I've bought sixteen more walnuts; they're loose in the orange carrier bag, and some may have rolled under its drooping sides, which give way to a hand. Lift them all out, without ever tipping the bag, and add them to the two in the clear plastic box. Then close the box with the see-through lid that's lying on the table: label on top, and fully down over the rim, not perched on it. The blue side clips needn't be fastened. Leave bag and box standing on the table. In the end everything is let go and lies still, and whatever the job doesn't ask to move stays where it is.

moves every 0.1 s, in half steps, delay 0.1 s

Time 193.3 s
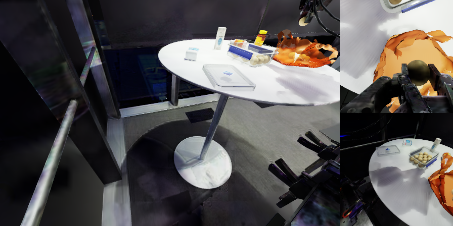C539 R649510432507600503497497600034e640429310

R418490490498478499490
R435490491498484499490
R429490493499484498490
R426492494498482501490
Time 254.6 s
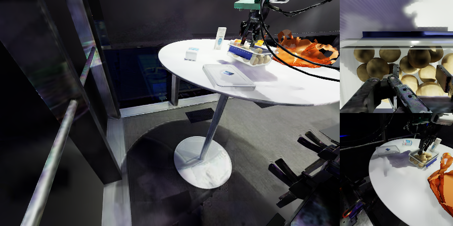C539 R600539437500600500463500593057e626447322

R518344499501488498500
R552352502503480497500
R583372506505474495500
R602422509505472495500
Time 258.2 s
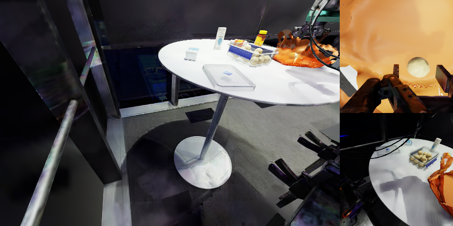C539 R676543445512598513412504548057e650442324

R498536523505494505500
R499532525505496505500
R497530526505496505500
R497530526505496505500
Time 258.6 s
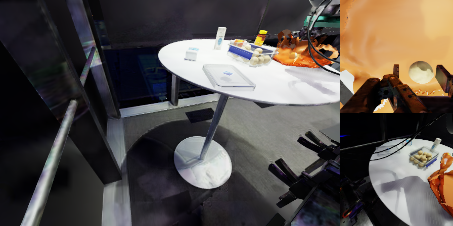C539 R676547445512598513412504548057e650443325

R497530528505496505500
R497524528507496504500
R497518528507496504500
R495514526507496504500
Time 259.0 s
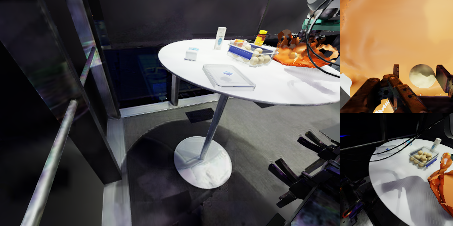C539 R676550445512598513412504548057e650445326

R494510524505496505500
R494510524505496505500
R496510524505496505500
R497510519505496505500
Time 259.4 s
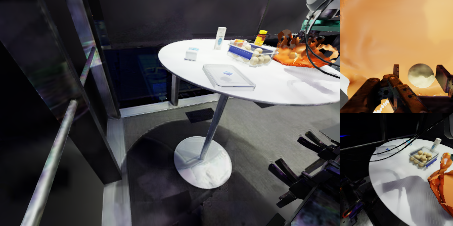C539 R676550446511598514412503548057e650445326

R500508515
R500504508
hold
hold
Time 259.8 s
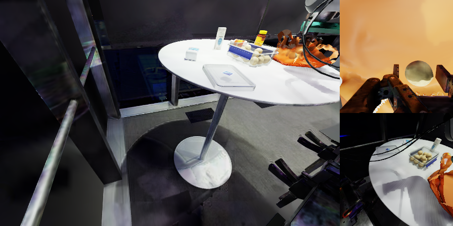C539 R676552449510598516411501546057e651447327

R498498499
R499498496
R499500496
R501500496
R501500496
R501500496
R501500496
R501500496
R501500496
R501500496
R499500496
R499500496
R499498496
R499498496
hold
R499498496499500498460
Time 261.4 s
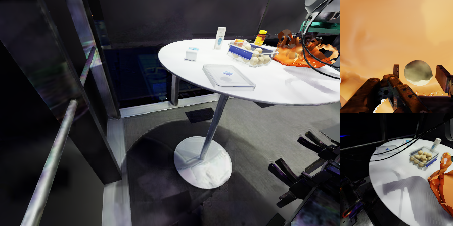C539 R676552449509598516411501546057e651447328

R499498498499500498460
R499498498499500498460
R499496498500500500460
R499496498499500498461
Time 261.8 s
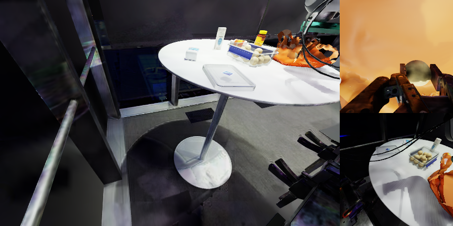C539 R676552449509598516411501546039e651447328

R499496498499500498461
R499498498499500498461
hold
R503498497
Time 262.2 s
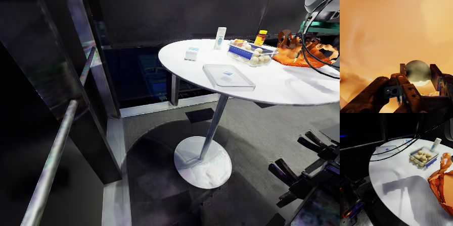C539 R675552449509598516411501546039e651447327

R503498497
R506498498
R500460492
R496424487
R490384478498502501490
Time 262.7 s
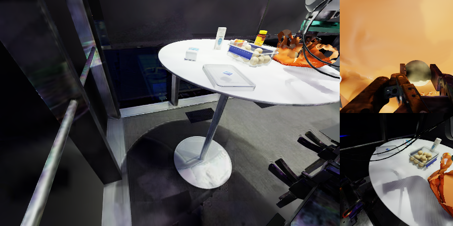C539 R676550449510598517411501546039e650446326

R485358469
R476350465495506504490
R467352464493508504490
R443370468491510505490
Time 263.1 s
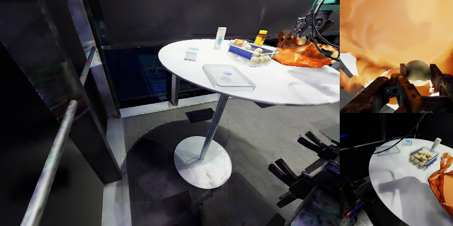C539 R673530446508598516411500546039e650438320

R423386476490510503490
R410418490492510502490
R404448500494508500490
R408468507494508500490
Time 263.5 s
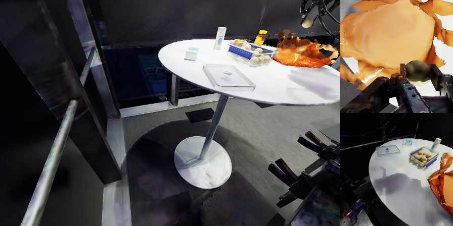C539 R661512441505599513413498549039e647432314

R410486511494508500490
R411492515494510500490
R410498519494510502490
R436504522496508501490
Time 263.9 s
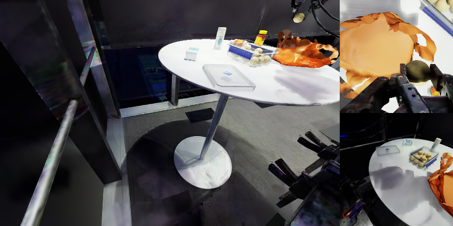C539 R647508440505599510415499552039e643431313

R434508525496508501490
R428508524494508502490
R411508525494508502490
R428506526496506501490
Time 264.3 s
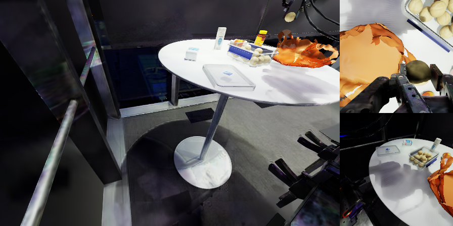C539 R637508440504600508416499554039e640433315

R422508526497506503490
R420508527495508504490
R408508526495508505490
R426508525497506505490
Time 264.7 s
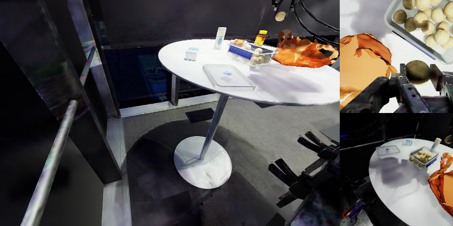C539 R626508440504600506417500556039e637436317

R422516526497506505490
R417524523498508507490
R405528525496508507490
R405548523496508507490
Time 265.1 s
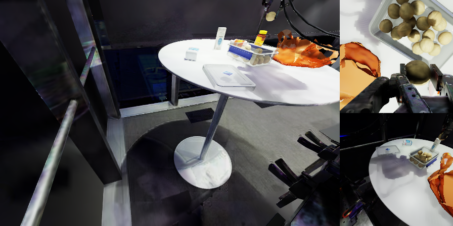C539 R615509441504600505418500558039e634440319

R411566523496508507490
R420580525496508509490
R441592525496508509490
R458600528498506509490
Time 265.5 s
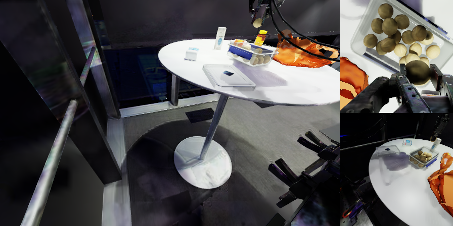C539 R604517441503600502420501560039e630445322

R470598527498506507490
R476578525500506506490
R477568523500504508490
R477558523502504508490
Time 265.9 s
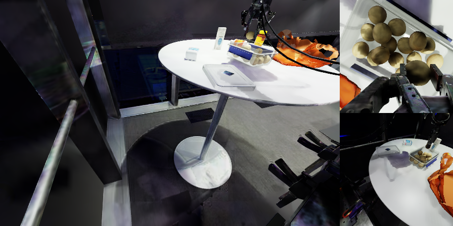C539 R602529442503600500420502560039e628450325

R481552520502504508490
R482550518502504508490
R482546516502504508490
R481540514500504508490
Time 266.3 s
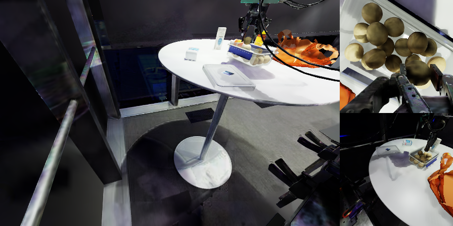C539 R601535443503600501420502560039e627452326

R483536513500504508490
R483534513502504508490
R483534513502504508490
R483536513502504508490
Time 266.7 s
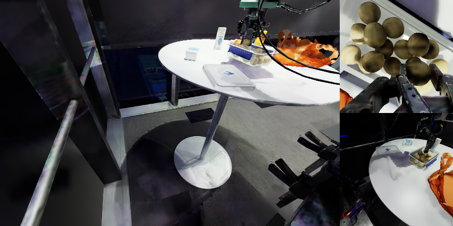C539 R601539443503600501420502560039e627453327

R482530511500504508490
R482524511500504508490
R483518513502504508490
R483516513502504508490
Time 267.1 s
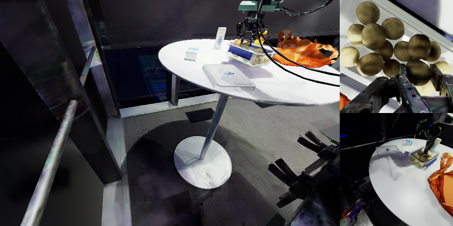C539 R601541443503600500420502561039e627454327

R483516513502504508490
R486514510500502506490
R492512508
R494506508
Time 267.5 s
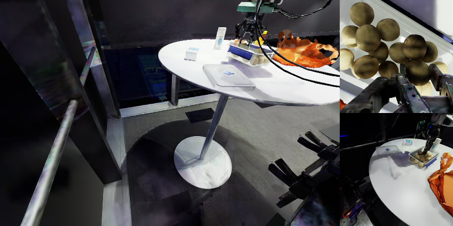C539 R599542443501600501421500561039e627455328

R498500507
R500496506
R501496504
R500496500
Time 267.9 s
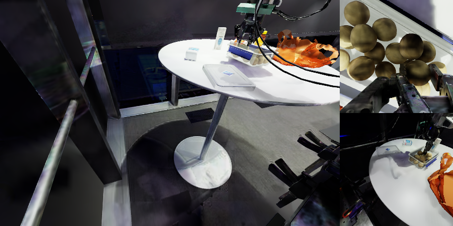C539 R599543444500600501421499562039e627456328

hold
R503500495
R503500495
R503500495
R503498495
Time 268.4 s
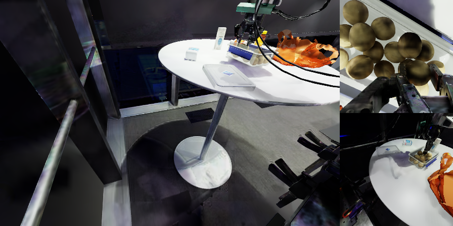C539 R599543445499600501421499562039e627456329

hold
hold
hold
R502498499502500499514
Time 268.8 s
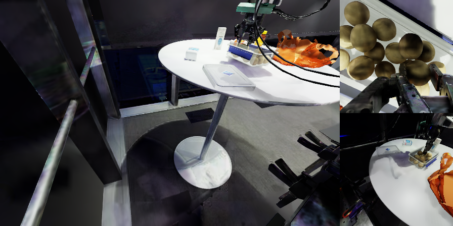C539 R599543444500600501421499562039e627456329

R502498499502500499511
R502498499502500499511
R502498499502500499505
hold
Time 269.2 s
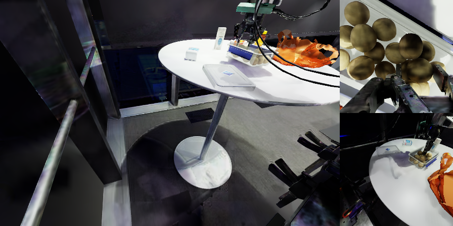C539 R599543444500600501421499562050e627456329

hold
hold
hold
hold
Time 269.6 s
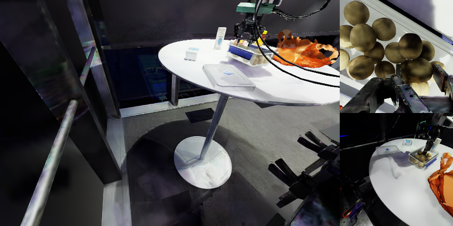C539 R599543445500600501421499562050e627456329

hold
R503500497
R501458496
R498418494
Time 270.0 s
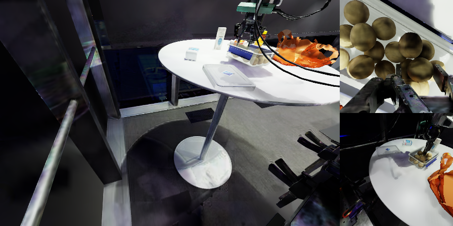C539 R599542445499600502421498562050e627455328

R476390474503490497500
R453378453507480494500
R436412435508472492500
R428452421509466489500
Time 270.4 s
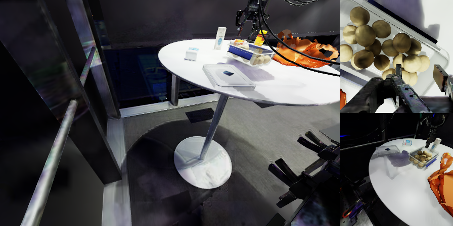C539 R594528443499600506419495559050e627449324

R432488421512464490500
R437508424514462490500
R440512428514460490500
R450508435514462492500
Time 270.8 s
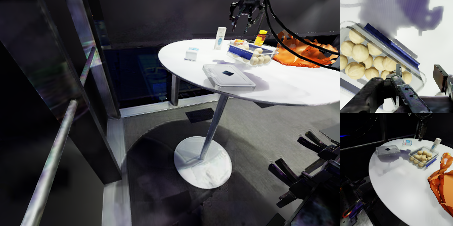C539 R582524433501599512411495545050e623439314

R447502436514462492500
R442500435516460491500
R446498442514462492500
R441504440515462494500
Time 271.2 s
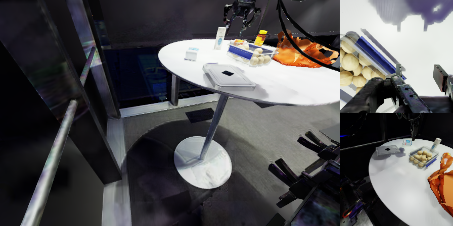C539 R572525424502598520404496528050e622432306

R440510442515462494500
R441514446515464494500
R458510462511472495500
R472520475509478495500
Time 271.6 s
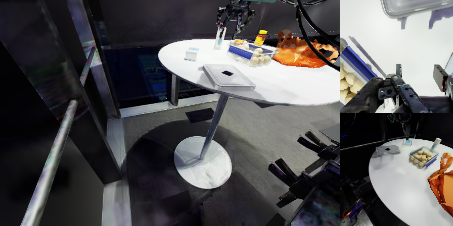C539 R563527416500596527401497512050e621429300

R484526488509480495500
R488530495509482495500
R487530497507484496500
R485526498505486496500
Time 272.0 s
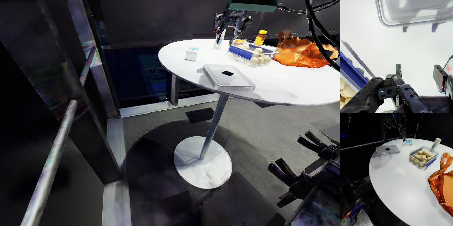C539 R560532412499595531400498505050e621428299

R486520502505486496500
R485516504505488496500
R485516506505488496500
R483516507505488496500
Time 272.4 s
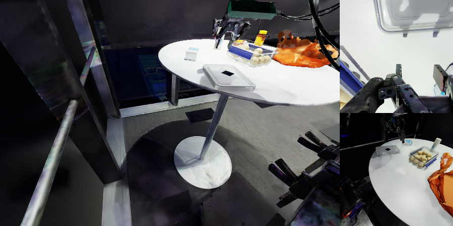C539 R560535410499595532400498501050e620428298

R484518509505488496500
R486514510503490497500
R487508514503492497500
R488504516501494498500
